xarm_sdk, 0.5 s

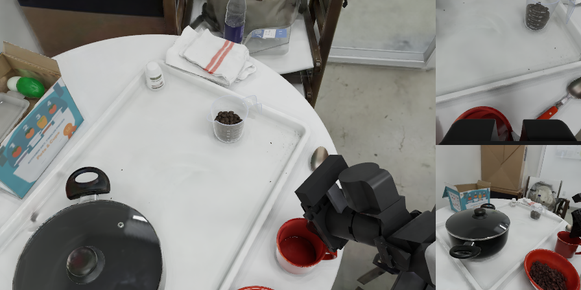R 247 -101 76, 64 -15 -75, -22 -98 1, 4. Camera 268 206 776, 27 -45 -85, -85 -52 0
arm.set_servo_cartesian([247.2, -101.4, 75.8, 179.6, -41.3, -12.4])
arm.set_gripper_position(44)

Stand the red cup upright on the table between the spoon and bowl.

arm.set_servo_cartesian([254.4, -102.7, 74.1, 179.9, -43.3, -12.1])
arm.set_gripper_position(0)
